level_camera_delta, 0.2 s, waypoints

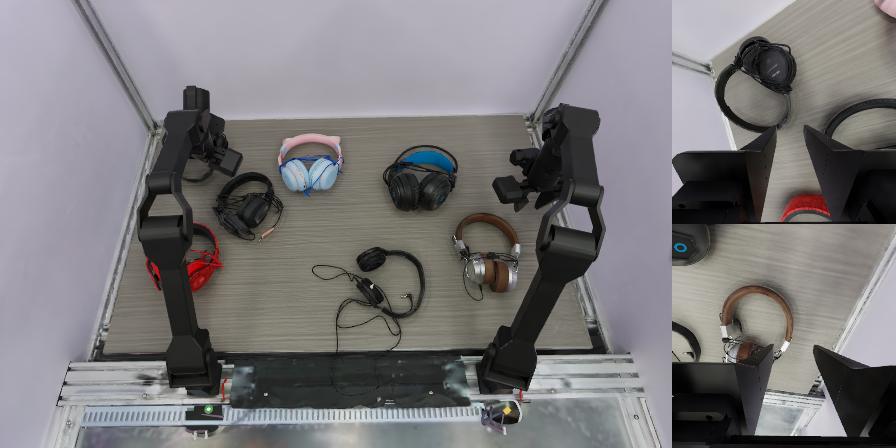R 423 821 524, 0 99 -11, 99 2 16, 45. L -351 853 700, -19 91 38, 90 31 -30, 31. Camera 960, -2 86 51, 100 2 0

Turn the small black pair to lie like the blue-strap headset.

R500500500500500500499 L500500500500500500501
